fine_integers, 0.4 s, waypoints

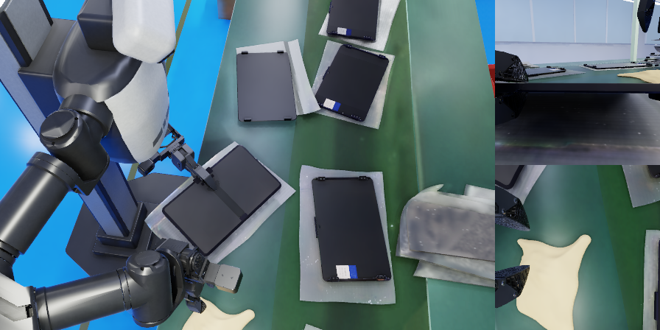R 263 -378 146, 19 -3 -98, -18 -98 -1, 46. L 205 -24 47, 79 -57 -22, -18 12 -98, 8. Camera 404 -660 1242, -7 52 -85, 99 14 0
26261,-37797,14563,31063,-2797,2983,4635,20472,-2403,4673,-9557,18581,-14915,765

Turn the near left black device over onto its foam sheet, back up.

26854,-38083,14619,31011,-3132,2728,4636,20429,-2462,4036,-9540,18550,-14940,0
